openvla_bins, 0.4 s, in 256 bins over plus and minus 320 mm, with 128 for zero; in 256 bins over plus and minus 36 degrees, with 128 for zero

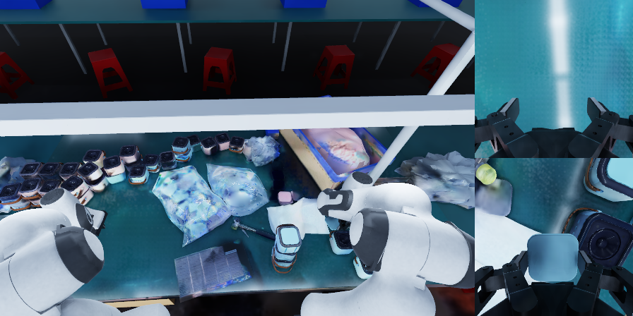R 444 289 1087, 0 67 74, 39 68 -62, 61. L -580 333 990, -1 65 76, -3 76 -65, 85. Camera 1114, 1 -65 -76

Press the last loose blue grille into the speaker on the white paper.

138 141 118 129 151 157 120 128 128 128 128 128 128 254
